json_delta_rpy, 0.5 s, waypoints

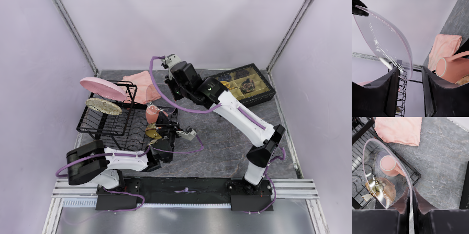R 329 42 337, 69 46 -56, 58 -82 3, 4. L 260 83 242, 99 -11 4, 1 -28 -96, 34. Camera -161 11 969, 50 2 -87, 1 -100 -2

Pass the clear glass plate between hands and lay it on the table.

{"right": {"grip": 0.00}, "left": {"position": {"x": 8.5, "y": -6.3, "z": -1.1}, "rotation": {"roll": 0.2, "pitch": 0.2, "yaw": -1.1}, "grip": 0.25}}
